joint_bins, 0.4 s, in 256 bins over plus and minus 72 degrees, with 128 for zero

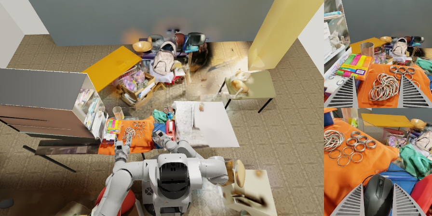R joints -74 -21 -43 -139 48 -75 -49, 381 79 68, 59 35 -73, 59 -80 11, 64. L joints 151 25 -22 -156 -35 13 20, 331 328 177, 88 9 -47, 10 -100 0, 97. Camera -189 46 1441, 52 -1 -86, -3 -100 -1

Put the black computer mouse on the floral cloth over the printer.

124 119 127 117 124 141 131 107 128 128 128 128 128 128 128 207
